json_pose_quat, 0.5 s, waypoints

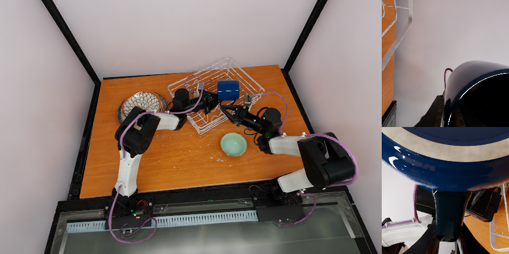R 315 -109 224, 54 84 8, 30 -10 -95, 14. L 389 -111 205, 21 -98 6, 13 9 99, 7. Camera -161 36 883, 52 -1 -86, -6 -100 -3
{"right": {"position": [0.315, -0.109, 0.224], "rotation": [0.663, -0.674, 0.089, -0.313], "gripper": 0.014}, "left": {"position": [0.389, -0.111, 0.205], "rotation": [0.727, 0.676, 0.119, 0.025], "gripper": 0.007}}

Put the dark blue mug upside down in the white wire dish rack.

{"right": {"position": [0.321, -0.111, 0.229], "rotation": [0.658, -0.673, 0.083, -0.328], "gripper": 0.000}, "left": {"position": [0.387, -0.111, 0.212], "rotation": [0.734, 0.670, 0.108, 0.023], "gripper": 0.000}}
